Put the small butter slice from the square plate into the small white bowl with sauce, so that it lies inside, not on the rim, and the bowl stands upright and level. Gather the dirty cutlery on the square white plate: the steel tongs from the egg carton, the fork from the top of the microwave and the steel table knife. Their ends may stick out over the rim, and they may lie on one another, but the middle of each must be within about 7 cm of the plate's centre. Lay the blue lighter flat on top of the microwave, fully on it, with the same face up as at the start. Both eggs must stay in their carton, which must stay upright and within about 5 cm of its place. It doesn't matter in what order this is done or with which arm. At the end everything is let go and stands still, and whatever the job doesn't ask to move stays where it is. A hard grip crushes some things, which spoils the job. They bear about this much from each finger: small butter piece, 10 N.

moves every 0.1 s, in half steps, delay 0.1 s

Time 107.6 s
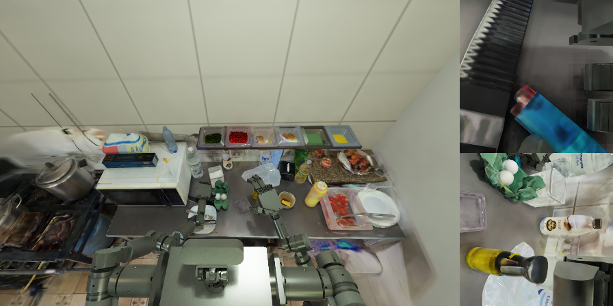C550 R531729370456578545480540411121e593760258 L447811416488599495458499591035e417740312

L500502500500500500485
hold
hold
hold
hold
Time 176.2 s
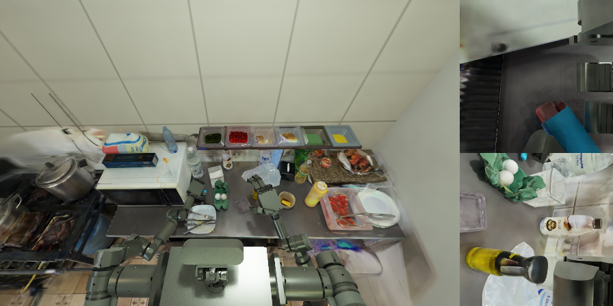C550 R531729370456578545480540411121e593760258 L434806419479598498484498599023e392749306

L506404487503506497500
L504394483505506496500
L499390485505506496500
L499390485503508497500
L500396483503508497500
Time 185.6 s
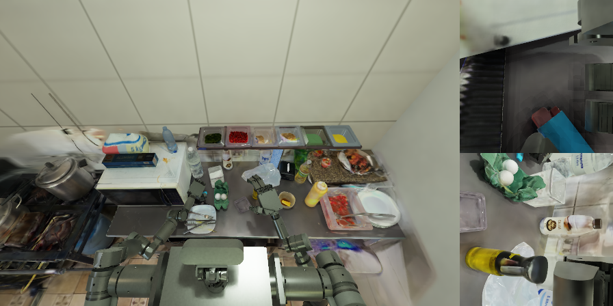C550 R531729370456578545480540411122e593760258 L435809418477597498486499599031e391748308

L500504500
hold
L501504502
L500506500
L500502500
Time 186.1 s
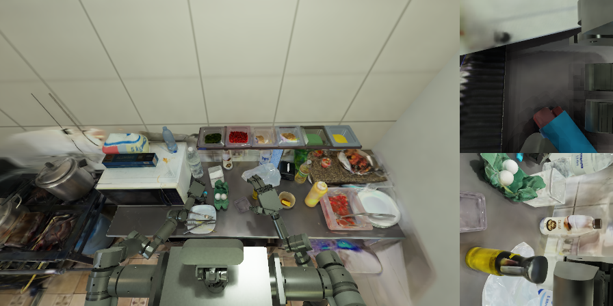C550 R531729370456578545480540411122e593760258 L434811418477597498486499599032e391747309

L500504500
L500504500
L501504502
L501504502
L500502500
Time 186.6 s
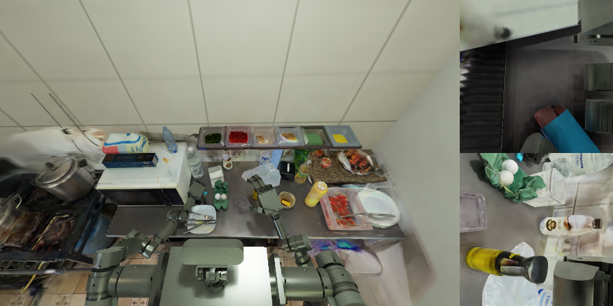C550 R531729370456578545480540411122e593760258 L434812419477597498486499599032e391747310

L500504500
L500504500
hold
hold
hold
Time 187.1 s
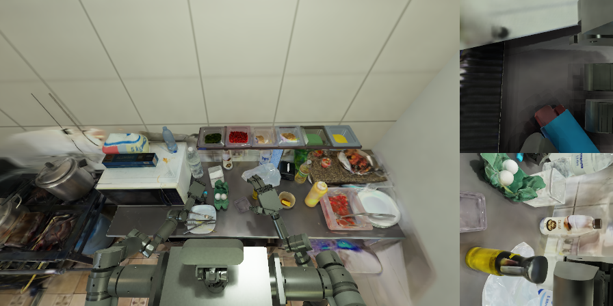C550 R531729370456578545480540411122e593760258 L434812419477597499486498599031e391746311

hold
L500500500504500500500
L500500500507500502500
L499502498509500501500
L499502498509500501500
L500500500505500502500
hold
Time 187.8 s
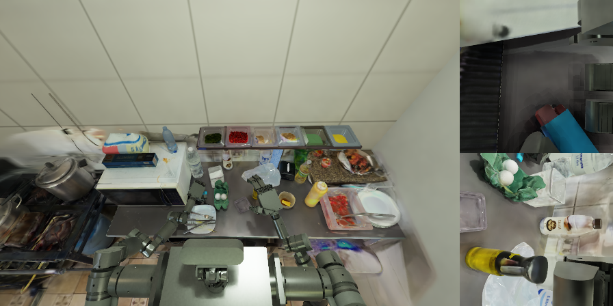C550 R531729370456578545480540411122e593760258 L434812419477597505486492599031e391746311

hold
hold
hold
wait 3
L502502499502502499488
L500502500502500499488
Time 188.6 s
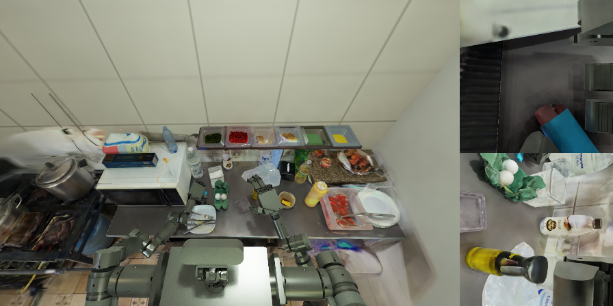C550 R531729370456578545480540411122e593760258 L435812419476597505486491599028e392746311

L500502500
L502504499
hold
hold
hold
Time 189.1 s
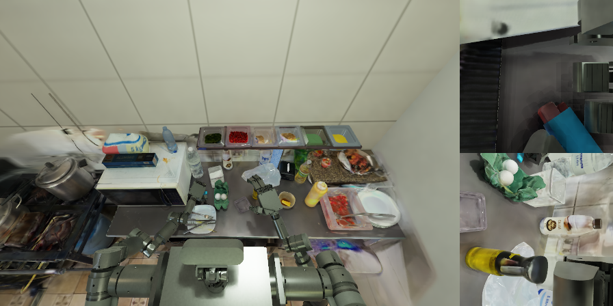C550 R531729370456578545480540411122e593760258 L435812419476597506486490599022e392746311

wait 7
L499494498
L499486498
L502484499
L502484499
L502492499
hold
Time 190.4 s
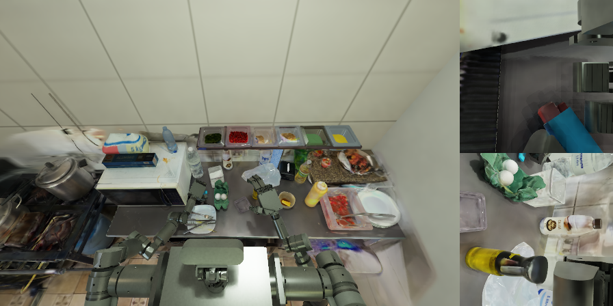C550 R531729370456578545480540411122e593760258 L435809419476597506487491599022e391748308

hold
hold
L500492500
L500484500
L499466498
L501450497499502498500
